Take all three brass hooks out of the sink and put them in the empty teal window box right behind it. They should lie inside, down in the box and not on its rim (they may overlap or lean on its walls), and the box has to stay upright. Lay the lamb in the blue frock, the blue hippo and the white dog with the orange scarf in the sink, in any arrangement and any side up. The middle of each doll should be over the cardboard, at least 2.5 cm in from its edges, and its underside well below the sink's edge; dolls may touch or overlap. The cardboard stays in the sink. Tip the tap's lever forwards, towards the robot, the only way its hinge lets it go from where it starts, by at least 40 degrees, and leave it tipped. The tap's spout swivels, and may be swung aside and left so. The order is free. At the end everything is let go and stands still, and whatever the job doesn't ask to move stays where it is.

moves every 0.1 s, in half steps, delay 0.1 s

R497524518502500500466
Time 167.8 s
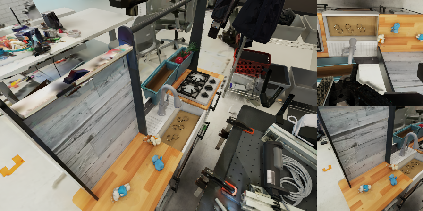C545 R538544356485599501452494413088e637455279

R496548536502500502466
R494570554504500503469
R497560548504500503478
R494564552504498503487
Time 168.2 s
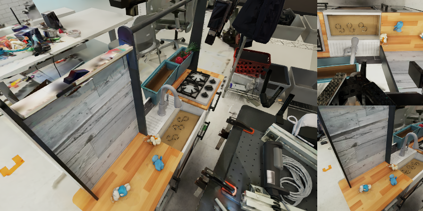C545 R538551361484599503450494413058e634455282

R494564554
R493570560503498505500
R495554548
R494558552503498505500
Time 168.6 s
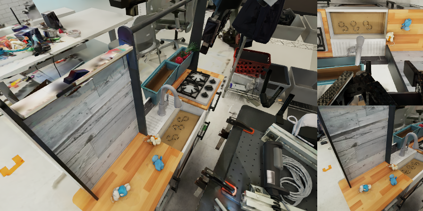C545 R537561368484599504450495413054e628455287

R492562553
R490568561505498505500
R492554549
R492558553
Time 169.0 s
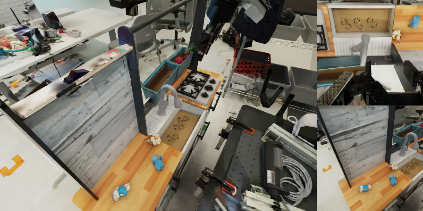C545 R537570374483598506450497414054e622457292

R489560557503498505500
R488566567503500505500
R489552557
R488558561504498503500
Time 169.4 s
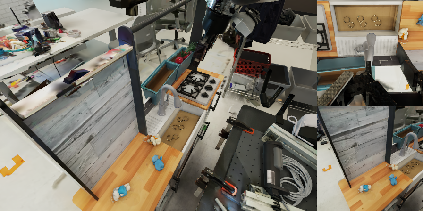C545 R536580380482598507449497414054e615459297

R486560565505498505500
R485568571505498505500
R489554559506498503500
R488558561
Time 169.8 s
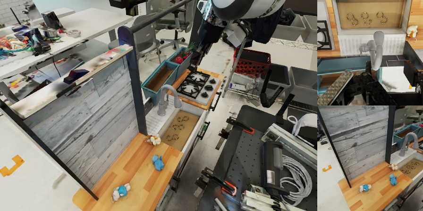C545 R536589387481598509449498414054e608462303

R486562563506498503500
R483568570505498505500
R485554558503498505500
R485560560503498505500
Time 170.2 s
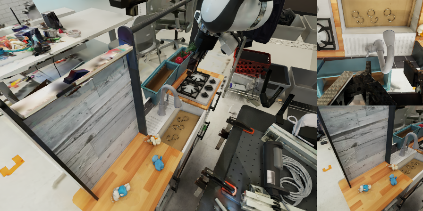C545 R535598394481598510448499414054e601467310

R482564562505498505500
R481570568505498505500
R483556556505498505500
R482564550503498505500
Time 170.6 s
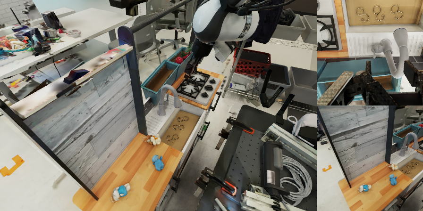C545 R535607401480597512448499414054e596473317

R479570545503498505500
R478564539503498505500
R475570531
R470574522
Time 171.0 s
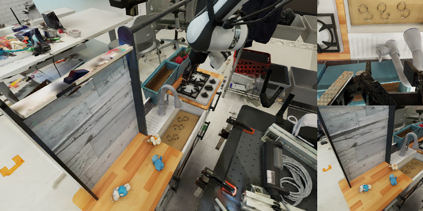C545 R533617405480597512448500415054e592479322

R459560502501504504500
R449546488501510506500
R441524475499516506500
R438508468499520506500
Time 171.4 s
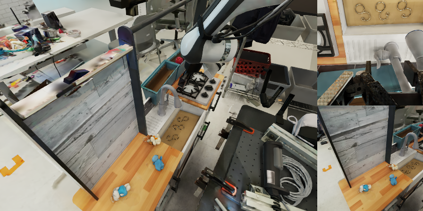C545 R529626402479597512446498416054e587485325

R435498465499522506500
R436494468499524506500
R456494483499520504500
R459496492499520504500
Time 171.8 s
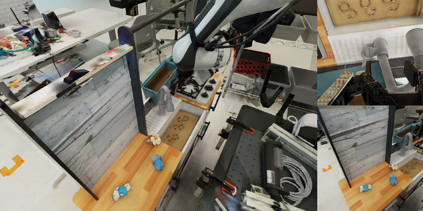C545 R520626395478597512438496421054e583485322

R464498498497522504500
R464500500497522504500
R469500501497518504500
R469500501498516502500
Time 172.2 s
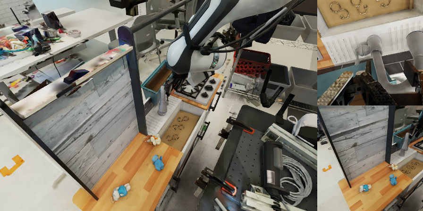C545 R515626394478597513432494427054e581486320

R473500504498514502500
R473500504498514502500
R471500504498514502500
R473500504495514503500
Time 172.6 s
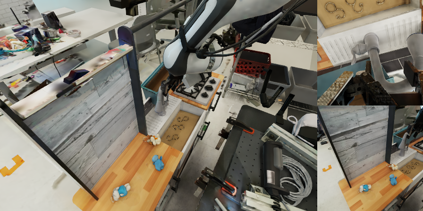C545 R512626393478597514428493431054e579487319

R471500504495514503500
R477500503496510501500
R483500503496508501500
R489500504498506500500
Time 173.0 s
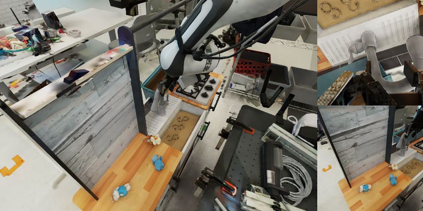C545 R510626393478596514425492435054e578488318

R491500503
R493498503
R493498503
R493498503
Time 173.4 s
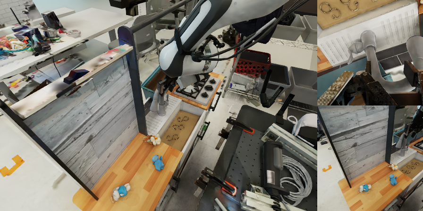C545 R509626393478596514424492436054e577488317

R495500503
hold
hold
hold
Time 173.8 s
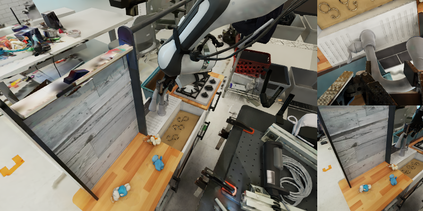C545 R509626394478597514423492436054e576489317

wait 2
R525508482498492498500
R548516465499486494500
R561520457497484491500
R566534452498476488500
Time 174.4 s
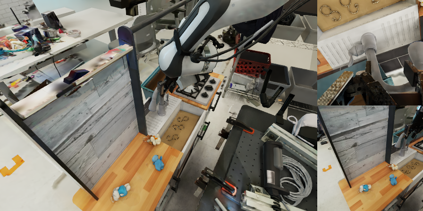C545 R512629391480597512425493435054e576489317

R566542452498470486500
R560546455500468486500
R549560461498464486500
R537576467498462486500
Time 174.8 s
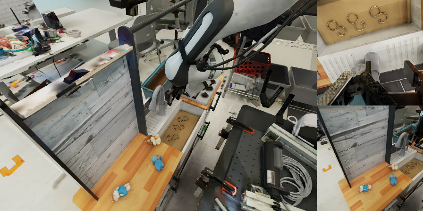C545 R520636385487599508432497427054e576490318

R528582476498462486500
R523590481496462485500
R516594486496462487500
R512592490494462487500
